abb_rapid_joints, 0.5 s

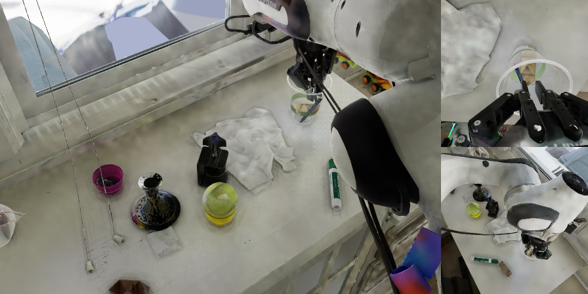R joints 21 27 -36 -87 8 98 145, 608 -122 81, -23 -9 -97, 34 -94 1, 20. Camera -6 360 744, 62 -26 -74, -39 -92 0
MoveAbsJ [20.6,27.2,-36.3,-86.6,7.6,97.6,144.9], vmax, fine, tool0;
g_MoveTo 20.0;

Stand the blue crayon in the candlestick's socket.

MoveAbsJ [21.2,26.1,-36.5,-88.9,7.5,98.7,144.8], vmax, fine, tool0;
